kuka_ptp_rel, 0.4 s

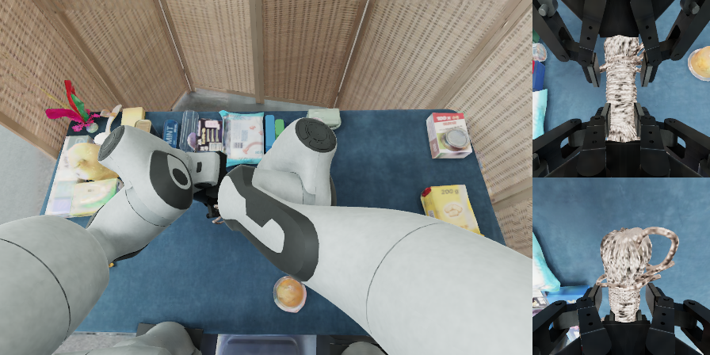R joints 28 -3 7 -146 35 148 46, 378 53 167, -3 34 -94, -100 -8 0, 50. L joints 11 -16 -22 -158 -56 136 74, 372 104 168, 4 -50 -87, -100 -8 0, 25. Camera 152 -11 852, 39 5 -92, 9 -100 -2

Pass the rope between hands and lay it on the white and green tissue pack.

R: PTP_REL {A1 -0.96, A2 -6.15, A3 -2.45, A4 -0.84, A5 -3.93, A6 -10.13, A7 -9.54}
R: GRIP(85.0)
L: PTP_REL {A1 1.05, A2 -0.09, A3 1.32, A4 -0.14, A5 1.19, A6 -0.96, A7 1.13}
L: GRIP(8.7)
